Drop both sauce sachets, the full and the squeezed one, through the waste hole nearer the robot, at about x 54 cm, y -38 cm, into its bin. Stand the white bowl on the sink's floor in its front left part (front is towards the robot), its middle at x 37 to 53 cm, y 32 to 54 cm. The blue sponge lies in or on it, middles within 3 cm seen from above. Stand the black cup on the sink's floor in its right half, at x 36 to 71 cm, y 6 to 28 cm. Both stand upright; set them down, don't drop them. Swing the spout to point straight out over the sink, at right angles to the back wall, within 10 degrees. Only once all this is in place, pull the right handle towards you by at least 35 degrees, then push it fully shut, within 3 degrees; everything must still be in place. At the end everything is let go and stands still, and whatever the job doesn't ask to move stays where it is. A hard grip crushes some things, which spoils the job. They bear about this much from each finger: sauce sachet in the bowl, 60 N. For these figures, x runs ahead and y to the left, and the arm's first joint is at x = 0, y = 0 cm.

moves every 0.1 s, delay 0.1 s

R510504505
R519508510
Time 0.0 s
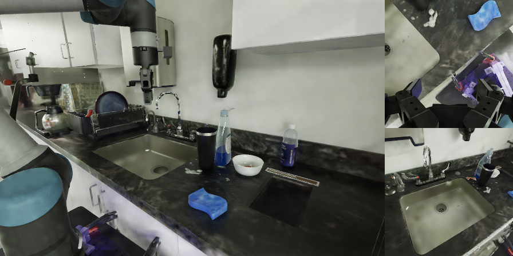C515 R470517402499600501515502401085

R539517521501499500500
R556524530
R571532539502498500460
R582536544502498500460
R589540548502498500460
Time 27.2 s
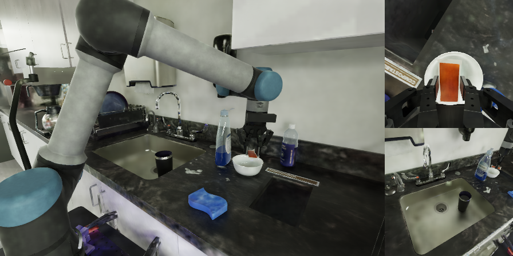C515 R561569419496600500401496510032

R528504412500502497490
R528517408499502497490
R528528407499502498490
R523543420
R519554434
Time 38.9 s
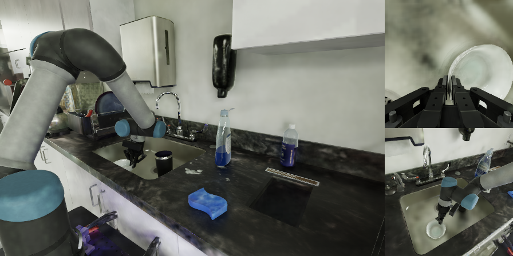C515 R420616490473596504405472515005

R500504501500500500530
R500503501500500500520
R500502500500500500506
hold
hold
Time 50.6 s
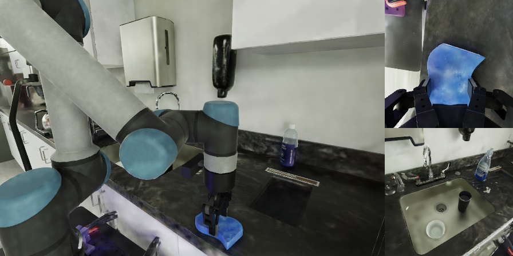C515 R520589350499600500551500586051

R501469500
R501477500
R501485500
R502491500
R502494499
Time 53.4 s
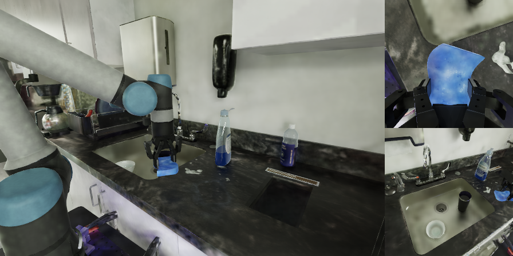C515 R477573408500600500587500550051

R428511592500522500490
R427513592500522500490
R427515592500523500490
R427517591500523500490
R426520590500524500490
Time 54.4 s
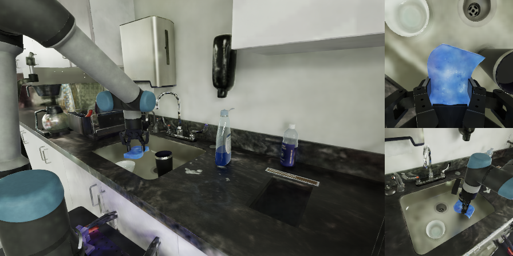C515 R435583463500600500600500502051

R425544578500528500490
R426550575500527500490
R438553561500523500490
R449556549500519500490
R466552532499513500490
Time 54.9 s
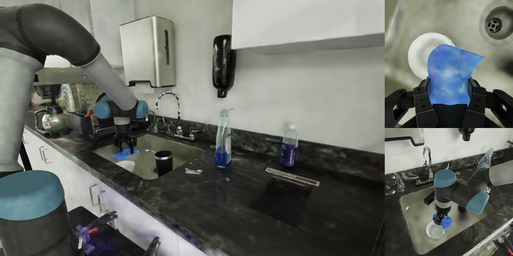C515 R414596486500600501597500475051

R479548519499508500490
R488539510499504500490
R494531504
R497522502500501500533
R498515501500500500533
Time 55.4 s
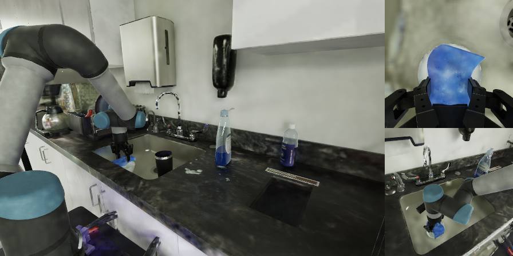C515 R407608493500600500594500466051

R499509500500500500533
R499506499500500500533
R499505498499500500529
R499504497499500500514
R499503497
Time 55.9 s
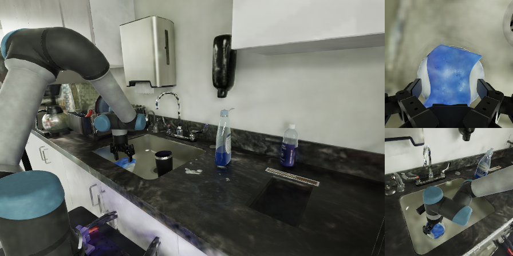C515 R407611494500600501594500466084

R499502498
R500501498
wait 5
R500489501
R500478501
R506456505503503497500
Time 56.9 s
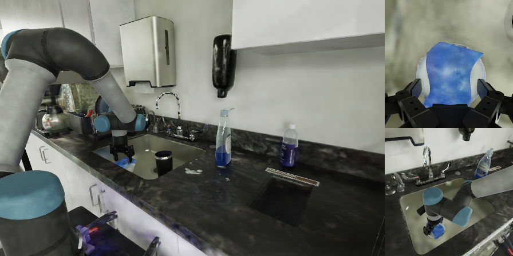C515 R407611493500600499594500466084

R511437510506506493500
R524422520513513486500
R534413528519518480500
R543408535524522476500
R549406539527524474500
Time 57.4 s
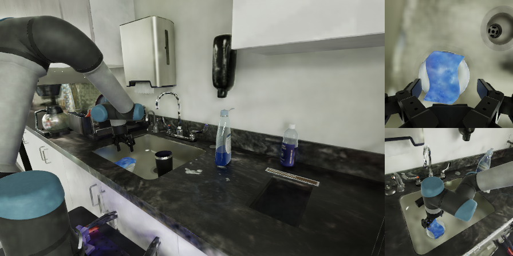C515 R411597495508600504591495460084

R552404541529525475470
R553403542531524476470
R553402542532523477470
R552401542533522479490
R549405539532520481483
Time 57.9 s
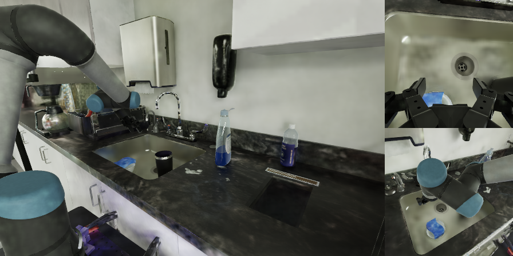C515 R428568507540588527574487434065

R546409537531518482500
R538423530527514486500
R531436524522511488500
R521457516515507492500
R513473510510505495500
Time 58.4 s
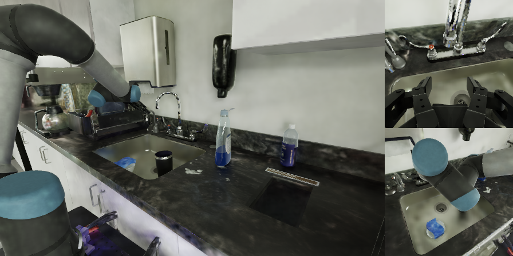C515 R440544517559569541560496420055

R508484506506503498500
R505491504503501499500
R503495503
R502496502
R502498502
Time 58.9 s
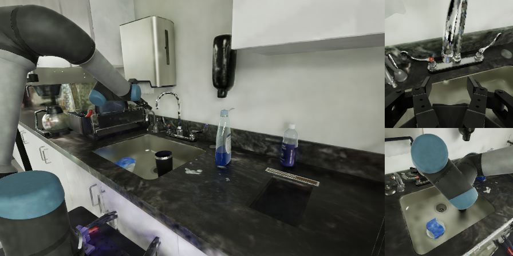C515 R443540519563565543557499418055

R501499501
hold
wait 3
R509500508
R519500515500501500500
R529499522500501500493
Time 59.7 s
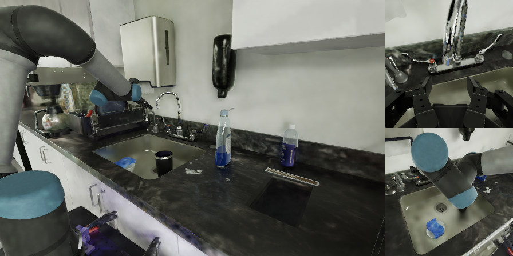C515 R443539520563564544558500418055

R535499526500502500493
R532499524500501500491
R528500521
R520500514500501500476
R513500509500501500478
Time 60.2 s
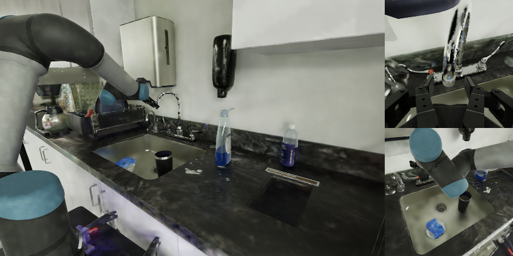C515 R453538527563564544557500418047

R510500499500498500479
R508501491500495500479
R510501482500491500491
R513500475500488500500
R516499470500485500500
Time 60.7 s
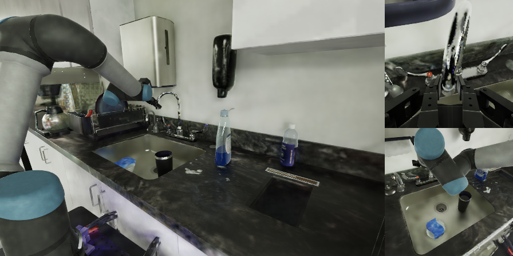C515 R456539526562564546559500420025

R519498468500484500500
R522497468500484500500
R523497469500484500500
R522497474500486500500
R519497478500487500500
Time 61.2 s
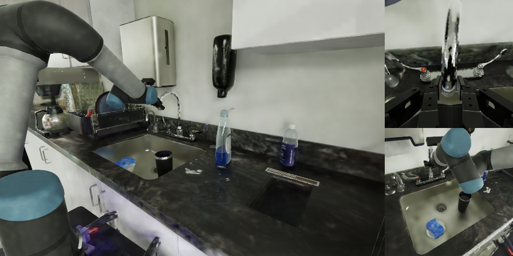C515 R461539518553565555572500430025

R514497484500491499520
R510497489500494499520
R506497493500497499520
R503497495501499500520
R501497497501500500508
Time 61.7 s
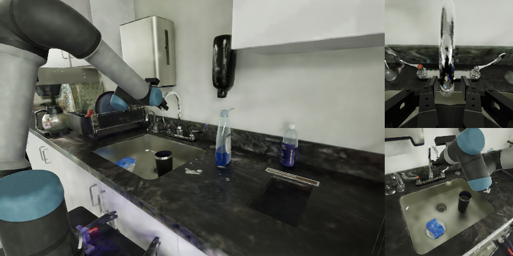C515 R466539514548565559578500437041

R500498497
R500498498
R499499498
R499499499
hold
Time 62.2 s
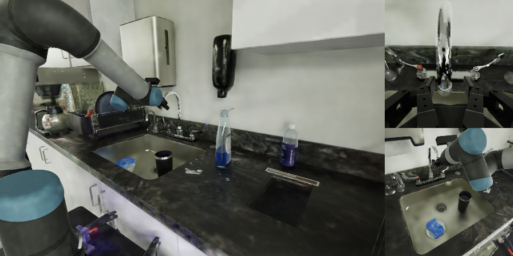C515 R466539513548564560578500437045

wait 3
R492501492
R485501482
R479501471498498499500
R475501463496497498500
R486503466491491494500
R498505471485486490500
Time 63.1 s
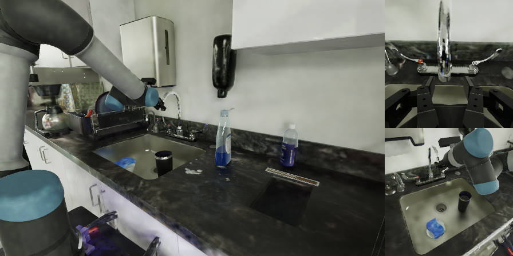C515 R462539508548564560578500437045

R518508481478478486500
R534510489472472482500
R548512496468466480500
R557513501466463479500
R563514505465460480500
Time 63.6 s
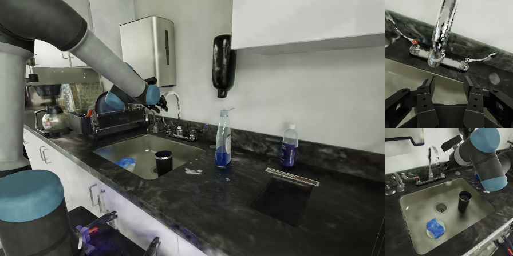C515 R467541501545571554588474460045

R567516507465458480500
R569518509465457482479
R570519510465456482479
R571520512466455484479
R571521513467454485490
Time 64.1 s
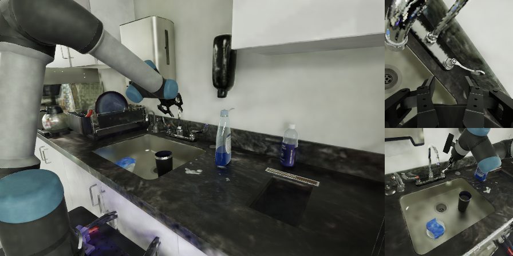C515 R486545503539581544586451513038

R571522515468453486491
R571522516469452487500
R568522516470453489500
R566522516472454491500
R555519514477461493500
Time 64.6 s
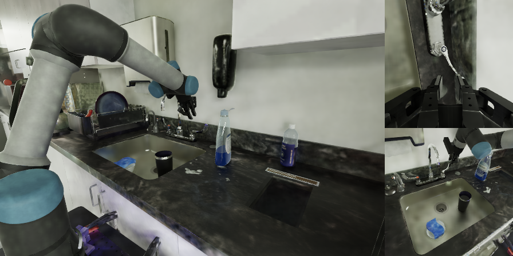C515 R507551507533588533558453566023

R545517512481468495500
R531512508488479497500
R519509505492487498500
R511506503496493499500
R506505501498496500500
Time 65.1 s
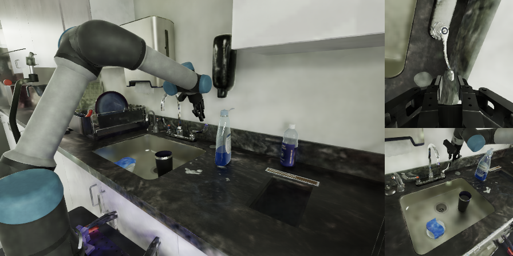C515 R519554510529592526533465588023

R504504501
R503504500
R502503500
R501502500
hold
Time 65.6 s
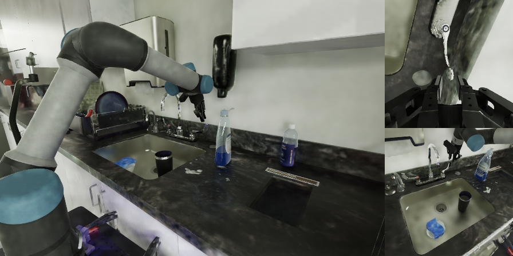C515 R520555511528592526530466589023

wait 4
R503510504
R506520507
R509528510
R510532511
R510530510
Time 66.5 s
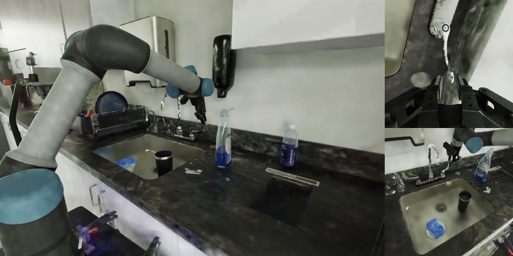C515 R521559512528593526530466589023

R509527509
R507519507
R505512505
R501506500500505500500
R499503495500510500500
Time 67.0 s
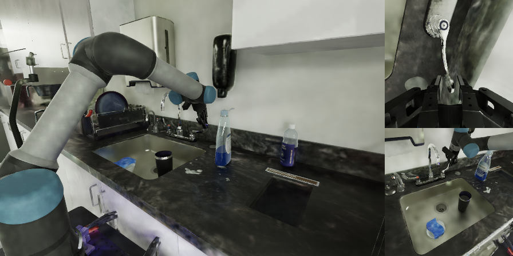C515 R524567514528593526531466589023

R495501488500519500500
R491501483500526500500
R487499479500533500500
R483498477500537499500
R480498476500540499500
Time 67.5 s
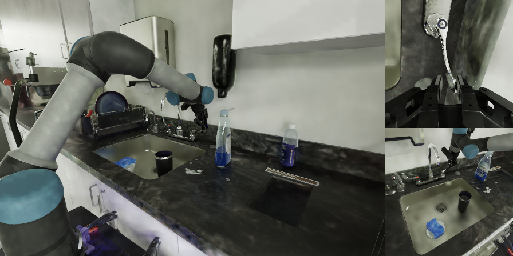C515 R522567511532593520548466581023

R477498477500541499500
R475498479500540499500
R474498481500539500500
R477498485500532500500
R480498489500527500500
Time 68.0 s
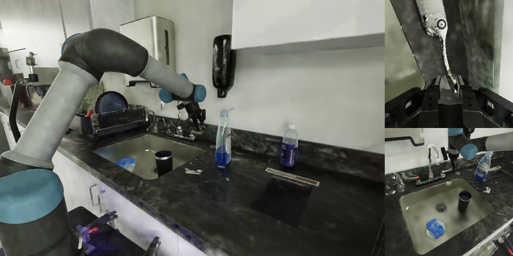C515 R517568504537593505577466554023

R485498493500518500500
R490497496500511500500
R493497498500505500500
R496497499
R497497500
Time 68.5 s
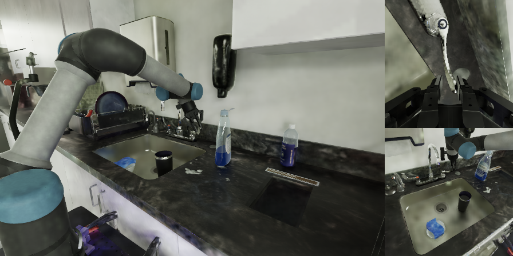C515 R513568502537593497586466539023

R497497500
R498497501
R498497501
R499498500
hold
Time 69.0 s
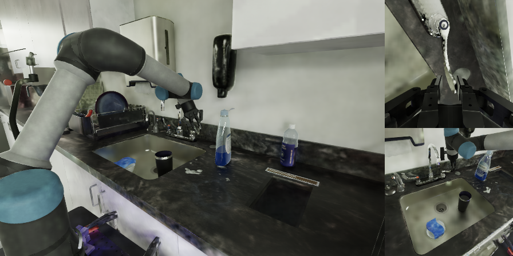C515 R512567502537593497586466538023

hold
hold
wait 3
R504501501500496500500
R507501503500492500500
R512501506500484500500
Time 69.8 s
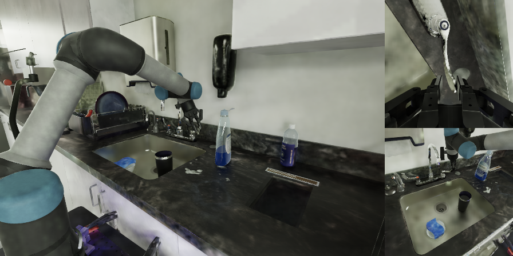C515 R512567502538593498585466539023

R516501509500477500500
R519501512500471500500
R521501515500466500500
R521502518500463500500
R521502520500462500500
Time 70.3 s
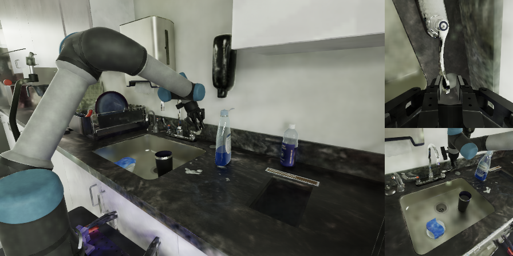C515 R516566505537593507573466559023

R520503521500462500500
R519503522500462500500
R516503521500466500500
R513503520500470500500
R510503517500476500500
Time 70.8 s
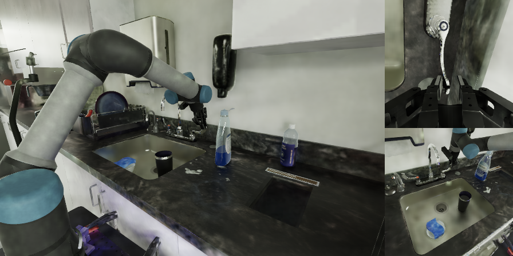C515 R521566510532593520548466581023

R508503515500480500500
R507503512500485500500
R506503510500488500500
R504503507500492500500
R504503504500495500500
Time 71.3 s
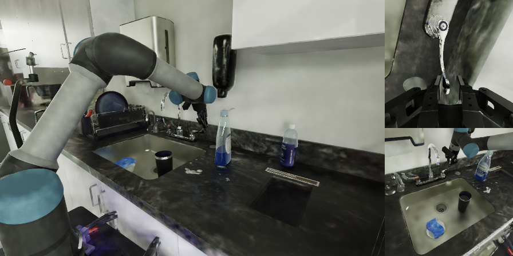C515 R523566515527593526528466590023

R503503502
R503503501
R502503501
R502503501
R501502501
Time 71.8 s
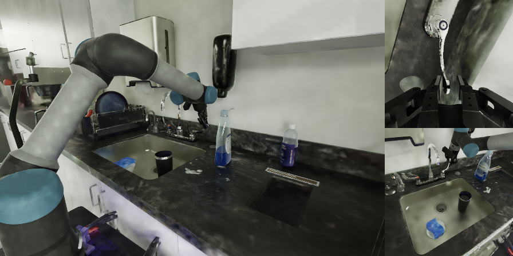C515 R524567516526592528524466591023

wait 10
R498492497
R495483495
R491468490
R486454485
R478455477
R471460471
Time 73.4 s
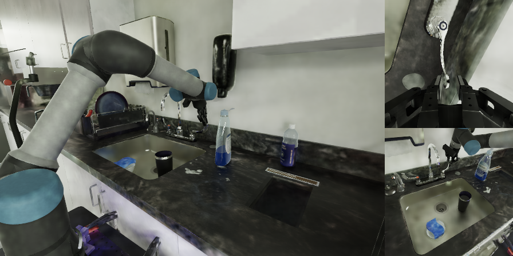C515 R523561514526593528524466591023

R462470464500500500540
R456478458500500500540
R457484461500500500540
R460487464500500500540
R471491474500500500540
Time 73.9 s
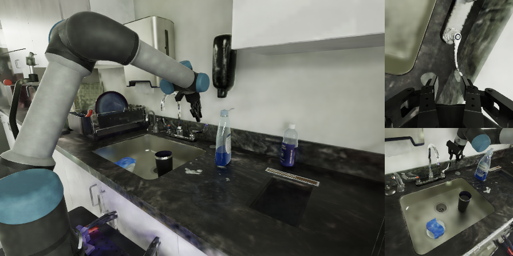C515 R514553505526593528524466591035

R480493483500500500534
R488495490500500500522
R492496495500500500521
R494496497500500500512
R495497498
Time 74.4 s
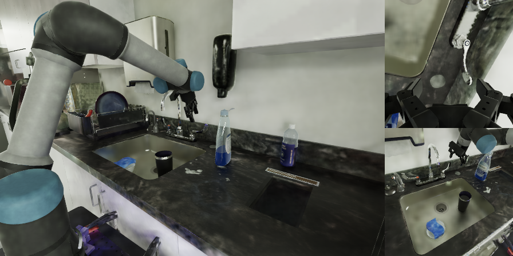C515 R508552499525593528524466591083

R496497499
R497498499
R498499499
hold
hold
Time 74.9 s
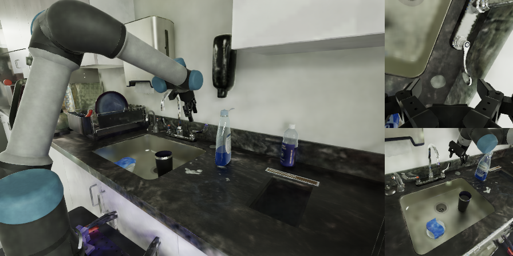C515 R507551499526593528524466591084

hold
hold
hold
hold
hold
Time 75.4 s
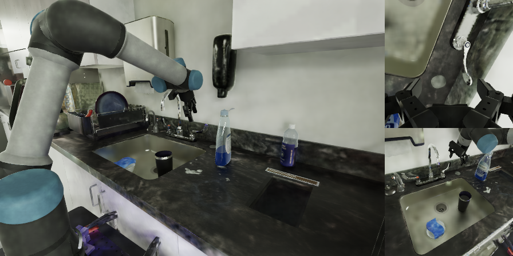C515 R507551499526593528524466591084

hold
hold
hold
hold
hold
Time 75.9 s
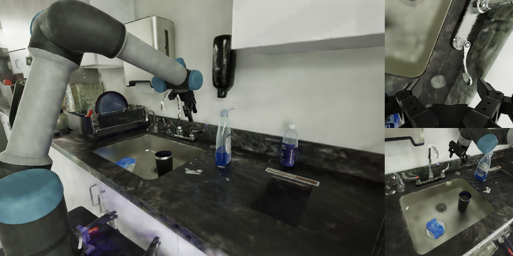C515 R507551499526593528524466591084

hold
hold
hold
hold
hold
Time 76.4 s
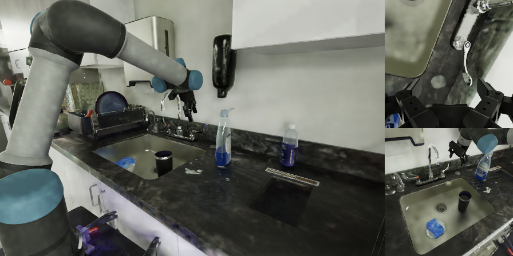C515 R507551499525593528524466591084

done
